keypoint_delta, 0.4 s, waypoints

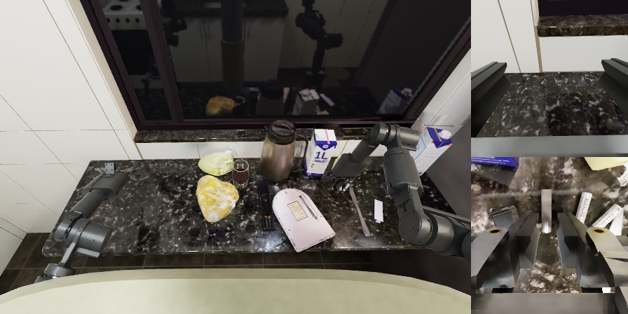R 404 767 531, 0 99 17, 100 0 -3, 18. L -404 634 533, -3 40 91, 100 0 3, 78. Base. Camera 795, 0 75 67, 100 0 0

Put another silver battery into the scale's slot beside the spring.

R500509500495500501504500501 L500500500500500500500500500 B500500500
